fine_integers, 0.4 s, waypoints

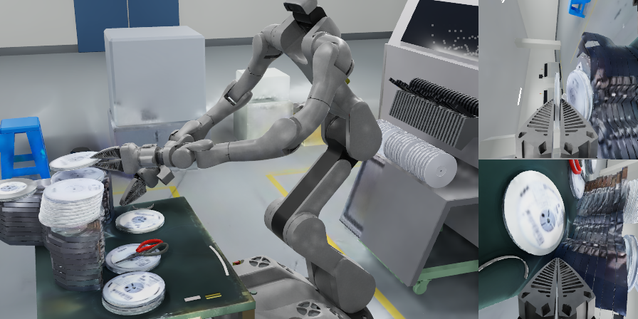R 628 -235 47, 81 21 -56, 51 24 83, 0. L 735 -148 265, 75 -65 -14, -10 10 -99, 13. Base. Camera 1116 1725 939, -42 -84 -34, -90 45 0
62842,-23474,4674,13320,19147,9459,0,73549,-14806,26514,-8337,18510,-16056,1288,0,0,0

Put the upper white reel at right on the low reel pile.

62977,-24275,3559,13413,19084,9339,0,73639,-14579,25211,-8536,18683,-15855,0,0,1,-1
